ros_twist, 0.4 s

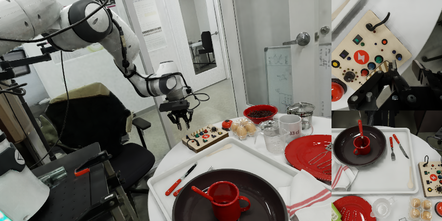R 599 357 94, -1 0 -100, -72 69 0, 36. Camera 240 -475 551, 31 88 -35, 87 -41 -27

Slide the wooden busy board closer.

twist: {linear: {x: 0.004, y: 0.005, z: -0.050}, angular: {x: 0.00, y: 0.00, z: 0.00}}
gripper: {position: 0.036}
